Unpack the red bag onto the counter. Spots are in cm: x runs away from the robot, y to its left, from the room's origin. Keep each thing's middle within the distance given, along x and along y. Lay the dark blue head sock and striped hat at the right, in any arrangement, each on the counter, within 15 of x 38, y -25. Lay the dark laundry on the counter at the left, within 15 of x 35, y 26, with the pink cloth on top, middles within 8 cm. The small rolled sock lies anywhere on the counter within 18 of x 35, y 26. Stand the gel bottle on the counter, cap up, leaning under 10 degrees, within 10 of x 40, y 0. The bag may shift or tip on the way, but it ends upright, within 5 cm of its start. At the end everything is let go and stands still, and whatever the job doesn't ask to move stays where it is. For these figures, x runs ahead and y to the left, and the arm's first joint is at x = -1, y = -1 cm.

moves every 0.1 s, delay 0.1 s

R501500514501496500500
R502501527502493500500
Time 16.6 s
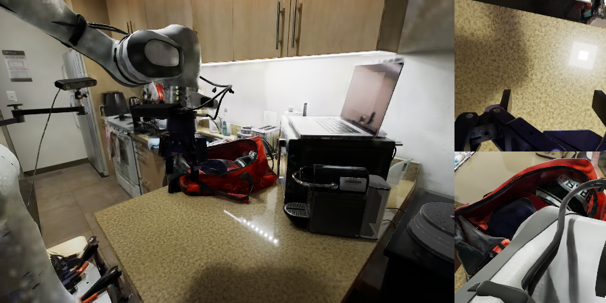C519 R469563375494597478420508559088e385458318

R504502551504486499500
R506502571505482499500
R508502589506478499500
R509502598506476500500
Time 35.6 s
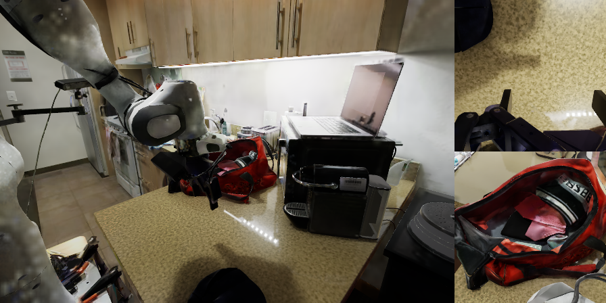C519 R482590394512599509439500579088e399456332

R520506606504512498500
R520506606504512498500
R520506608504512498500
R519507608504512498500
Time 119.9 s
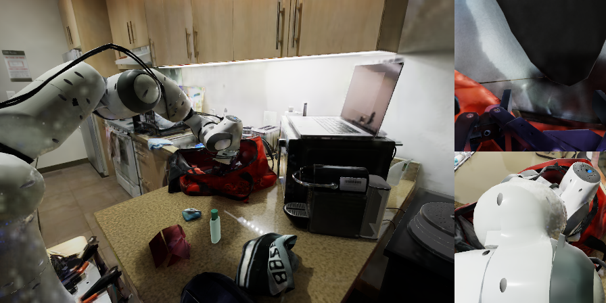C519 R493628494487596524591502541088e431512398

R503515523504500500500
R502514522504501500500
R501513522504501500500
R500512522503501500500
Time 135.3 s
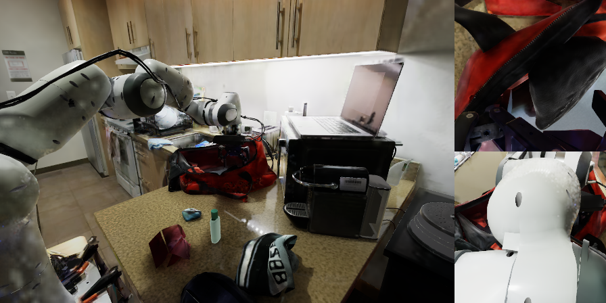C519 R505608491504600499405504531088e435512396

R506522506
R506521506
R506516506
R506512506
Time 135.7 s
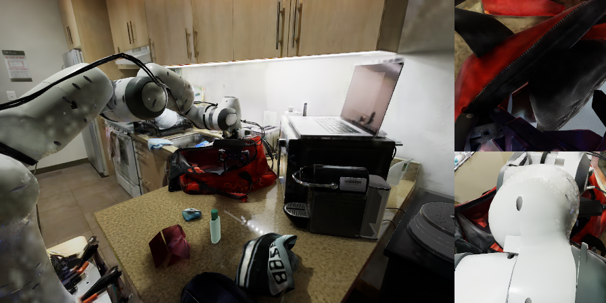C519 R505613491504600499405504531088e436514397

R506511506
R505511506
R506511506
R505511506
R505511505
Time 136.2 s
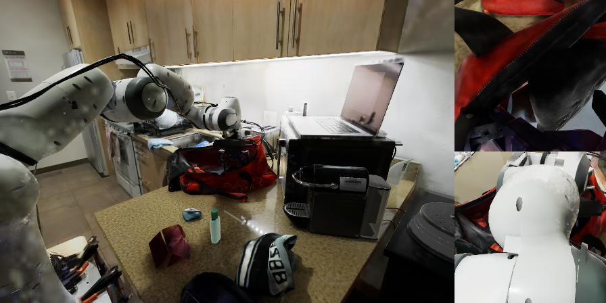C519 R505613491505600499405505531088e436515397

R505511505
R505511505
R503504503
R501497500
R496496501501498501500
R492495502501497503500
R488492503503496505500
R484489504504496508500
R483484504506497509500
R482480504509498511500
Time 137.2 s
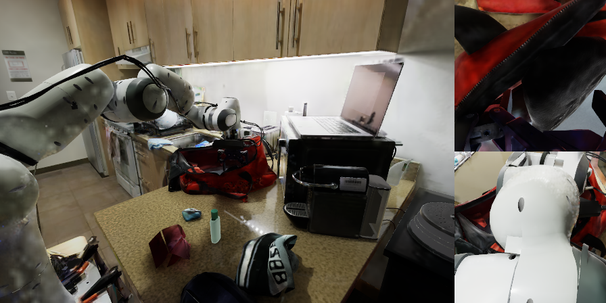C519 R504613492503600500405502530088e436514396

R482476505510499511500
R481474504511500512500
R480473506510502511500
R480474507509504511500
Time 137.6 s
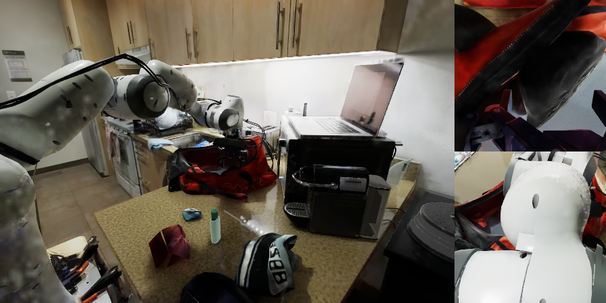C519 R502610494495600508405492531088e438512394

R480475509507506510500
R480477511506508509500
R481478511505510509500
R481479511505511509500
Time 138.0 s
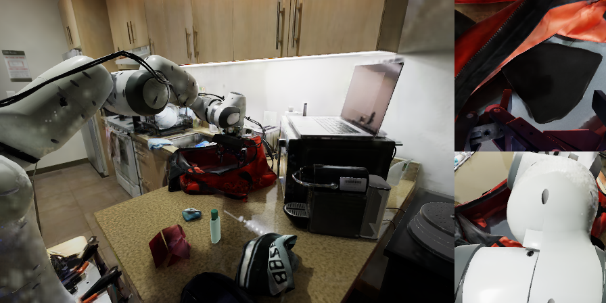C519 R499606496488598514408484537088e438509393

R483481510504513507500
R485482508503515506500
R488486506501517502500
R488490503499519499500
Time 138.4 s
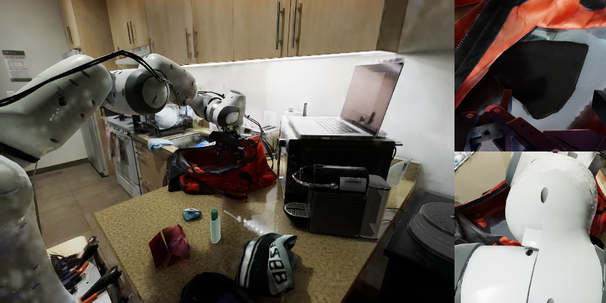C519 R497604499486597518415479549088e438509393

R489493501498519496500
R491495498496519494500
R493494495496516494500
R496493493496514494500
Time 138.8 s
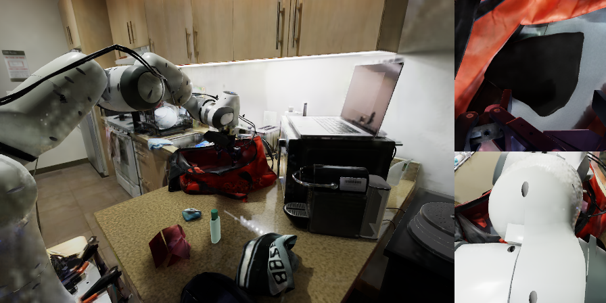C519 R495605501493598519426482565088e434507394

R498491492497508496500
R499490492498504497500
R499488493
R499488493
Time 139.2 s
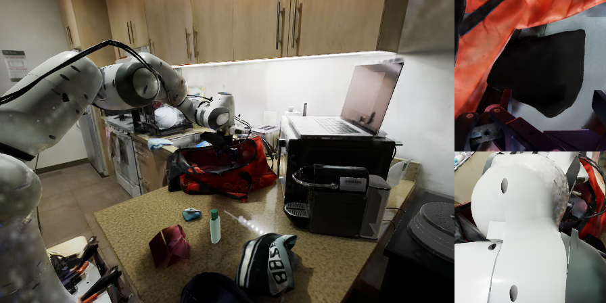C519 R494606501498599517431487571088e431506395

R498488494
R497488495
R497490495
R497493497
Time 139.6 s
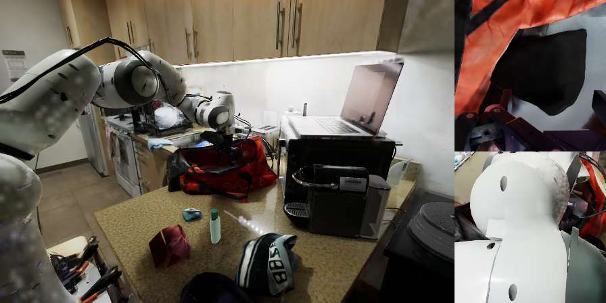C519 R495605500499599516431487572088e431504395

R498497498
hold
R501502500
R502503501
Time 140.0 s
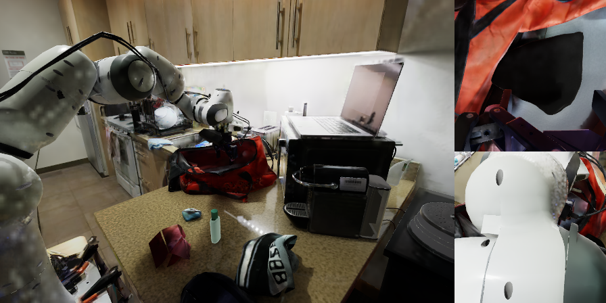C519 R494603499499599516431488572088e430502394

R502502502
R502501502
R501501502
R501501502
R501501502
R501501502
R501501502
R501501502
R501501502
R501501502
R501501502
R501501502
R501501502
R502505505502507500490
R503508508503514500490
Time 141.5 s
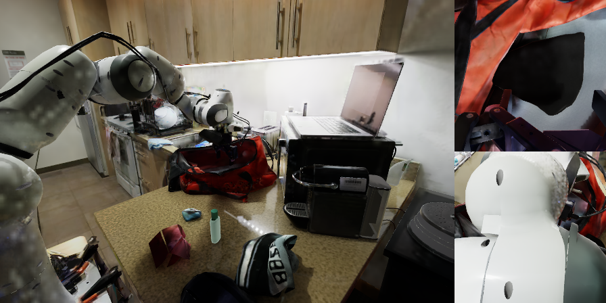C519 R494603499499599516432488572088e430502394

R504514511505523500474
R503518513506530501483
R502520514507534501467
R501521514508536502482
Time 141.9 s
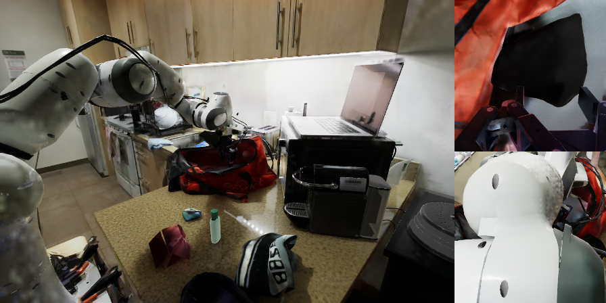C519 R496606503505598520449485585062e429504396

R501519511508535502470
R501518508507534502485
R501515505506527502481
R501512502505521502494
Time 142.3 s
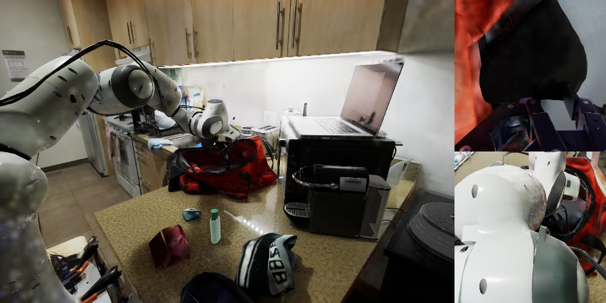C519 R497612507512596524481479596032e426509399

R501513501503513502495
R502514500502507502500
R502516500501504502500
R502517501502503501500
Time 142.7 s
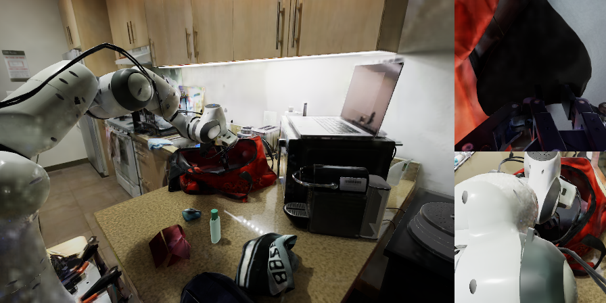C519 R496617508515596524492477597026e424511401

R502516502502503501500
R502515502502502501500
R501510503502502502500
R501506503502502502500
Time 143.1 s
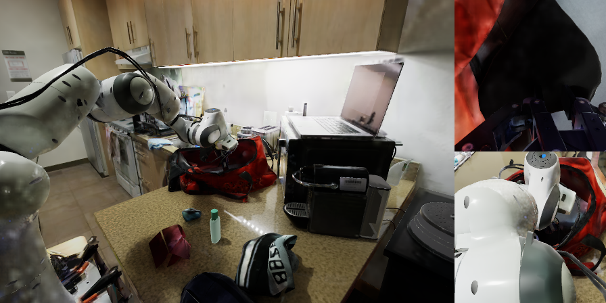C519 R497621507516596524493477597026e425514402

R501506502502502502500
R501506502502502502500
R501506502502502502500
R501505502502502502500
R501505501
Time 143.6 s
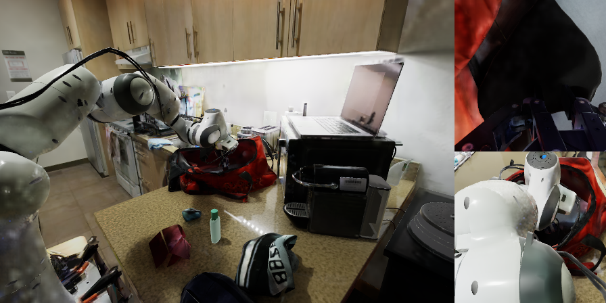C519 R497621508515596525494476597026e425514402

R500505501
R500505500
R500504500
R500504500
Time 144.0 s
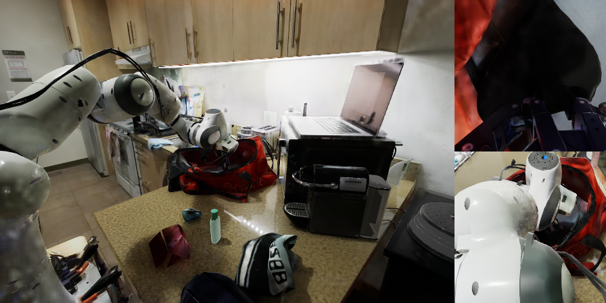C519 R497621508515596526495475597026e425515402

R500504500
R500504499
R500504499
R500504499
R500504499
R500504499
R500504499
R499501498
hold
R499501498
R499500498
R496500502
R493500506
R491500509
R488500513
R487501514
R486501514
R486502514
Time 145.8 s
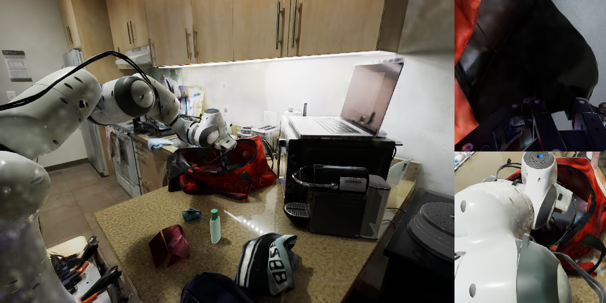C519 R495621512515595527494473596026e424516403

R487503513
R487503512497500501500
R488504511497500501500
R491503507497501500500
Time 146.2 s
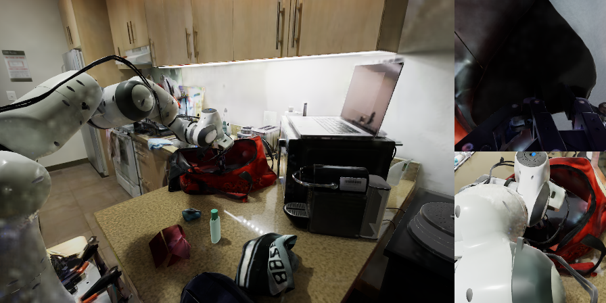C519 R491621516514595528494473596026e423519404

R492503506497501500500
R493503505497501500500
R492503505496500500500
R494503503496500500500
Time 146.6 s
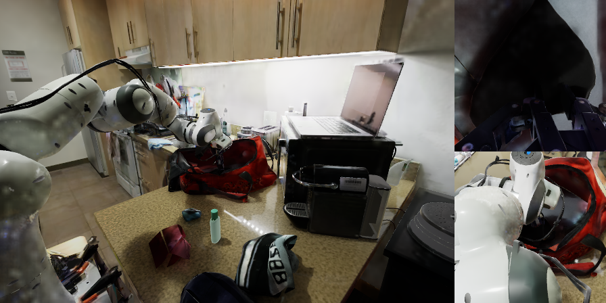C519 R490621519514595528495472596026e423521405

R494503503496501500500
R494503503497501500500
R494503503497501499500
R495503501497500499500
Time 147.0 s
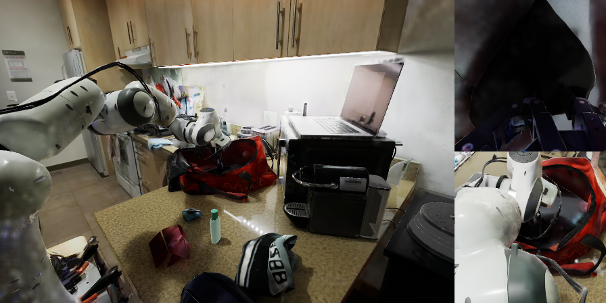C519 R488621521514595528495472596026e422523405

R496503498496500499500
R498503497496501499500
R498503495496501499500
R500500500500500500500
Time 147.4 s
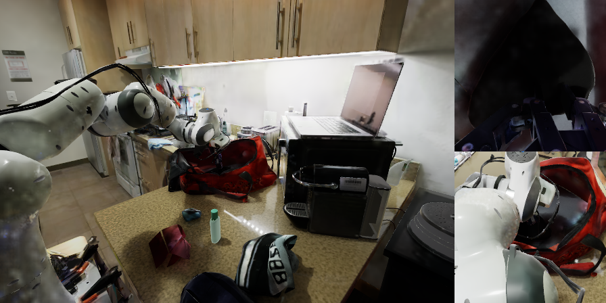C519 R487621522514595528495472596026e422524405

hold
hold
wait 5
R503491494500505503509
R505482487500509505509
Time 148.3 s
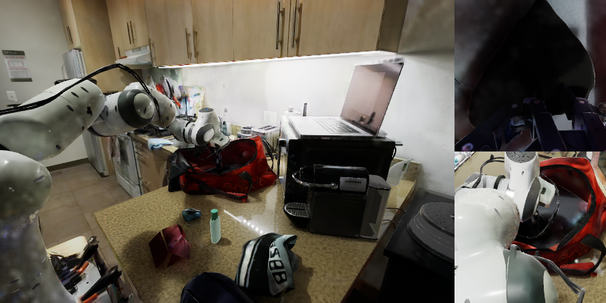C519 R487621522514595528495472596026e422524405

R509475479500514508519
R510470471499517511511
R507471468498523515518
R502473469499527518509
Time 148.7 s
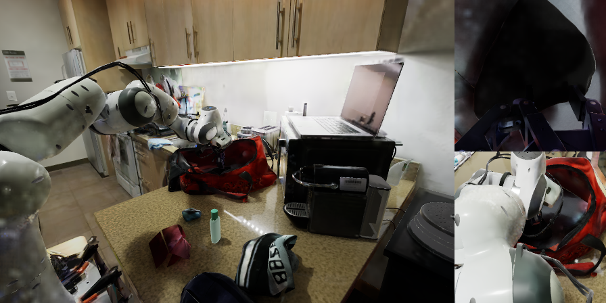C519 R491618520513595528509471595045e424523404

R498476471499530520517
R498480472499532521509
R499483472499533521517
R501484472499533521509
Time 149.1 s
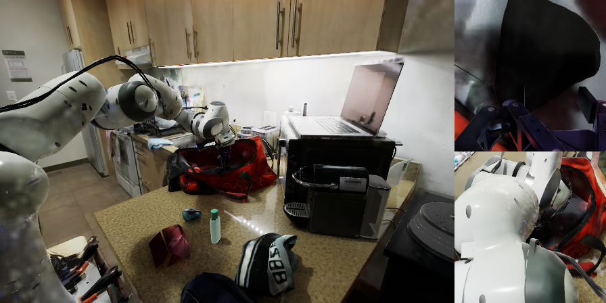C519 R494615514504597525541476588062e427519402

R501484472499533521517
R501483472499533521509
R500482474500531520517
R499481475500529519510
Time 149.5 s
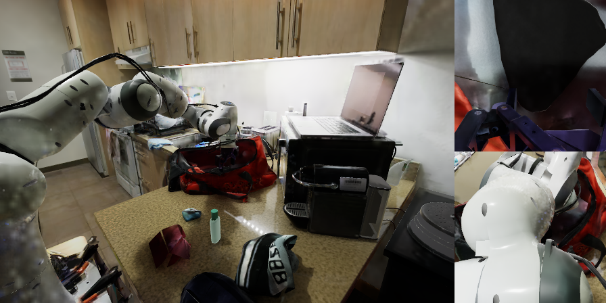C519 R496615508494597525571487569079e430518400

R496482479500523515509
R494482482499517512500
R491482486500511509500
R490483489500506507500
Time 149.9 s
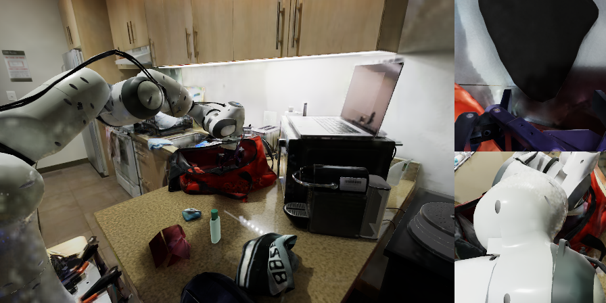C519 R498615505489596527586496551088e432516399

R491484490500503505500
R491484490500502504500
R492484491500502504500
R492484491500502504500
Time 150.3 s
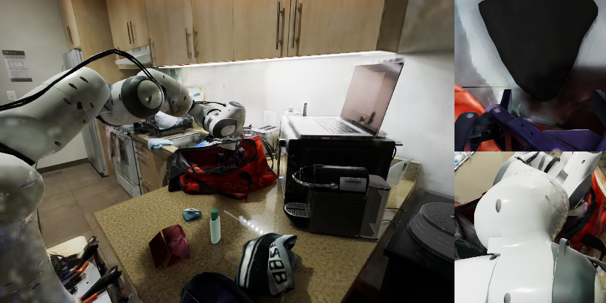C519 R498614504488595527587498549088e432515399

R493485490500501503500
R494489491
R495496492
R496503494
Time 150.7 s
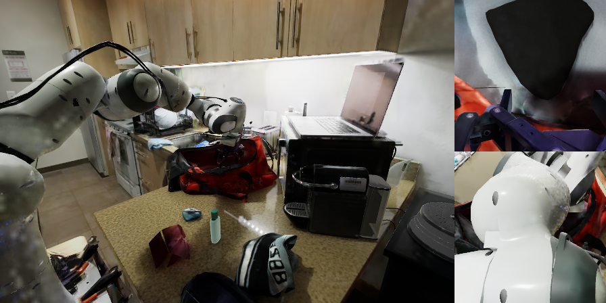C519 R496609503485595528588500547088e432512398

R499507496
R501508499
R503505501
R504502504
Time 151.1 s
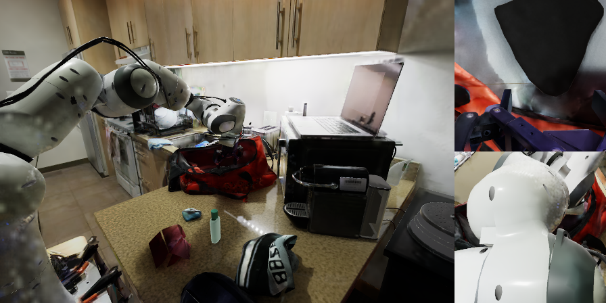C519 R495610501484595527588501548088e431510397

R504501505
R504501505
R504501505
R503501505
R503501504
